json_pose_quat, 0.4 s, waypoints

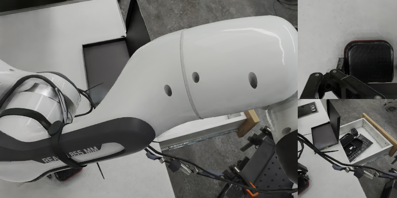R 570 430 14, -23 5 -97, 23 97 0, 81. Camera 313 380 632, 33 -36 -87, -73 -68 0
{"arm": {"position": [0.570, 0.430, 0.014], "rotation": [0.119, -0.114, -0.986, -0.012], "gripper": 0.081}}

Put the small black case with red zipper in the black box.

{"arm": {"position": [0.571, 0.426, 0.010], "rotation": [0.107, -0.104, -0.989, -0.009], "gripper": 0.062}}
